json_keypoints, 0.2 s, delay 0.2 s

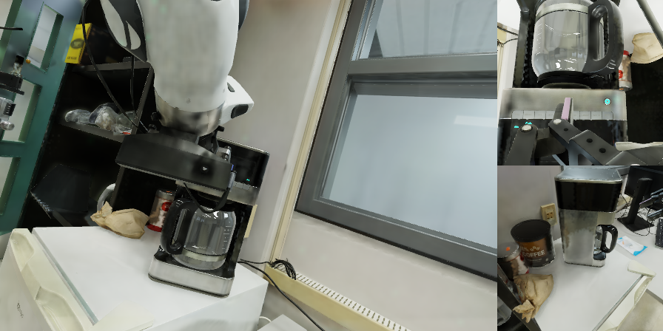R 687 43 264, 63 53 -58, -65 76 -1, 87. Camera 361 -323 304, 82 58 2, 55 -79 28
{"arm": {"points": [611.9, -20.5, 333.0, 721.7, 1.8, 264.4, 652.3, 83.4, 263.3]}}

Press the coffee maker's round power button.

{"arm": {"points": [599.5, -24.6, 334.9, 708.4, 1.1, 265.8, 636.5, 80.8, 265.6]}}
